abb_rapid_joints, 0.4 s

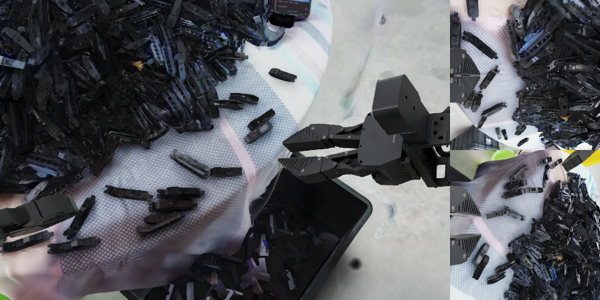R joints -33 -39 33 -110 -20 49 49, 514 -40 82, 26 73 -63, 95 -30 5, 25. L joints 8 47 21 -113 139 55 58, 433 279 88, 49 -47 -73, 25 -73 63, 0. Camera 225 63 650, 47 -1 -89, -1 -100 0
T_ROB_R: MoveAbsJ [-32.7,-38.7,32.5,-110.2,-20.5,48.6,48.7], vmax, fine, tool0;
T_ROB_R: g_MoveTo 24.7;
T_ROB_L: MoveAbsJ [8.1,46.7,21.1,-113.5,138.9,55.0,57.6], vmax, fine, tool0;
T_ROB_L: g_MoveTo 0.0;

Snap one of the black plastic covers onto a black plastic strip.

T_ROB_R: MoveAbsJ [-40.4,-35.1,40.3,-100.5,-16.8,44.0,56.1], vmax, fine, tool0;
T_ROB_R: g_MoveTo 23.6;
T_ROB_L: MoveAbsJ [4.1,48.6,14.3,-108.7,144.5,51.1,60.1], vmax, fine, tool0;
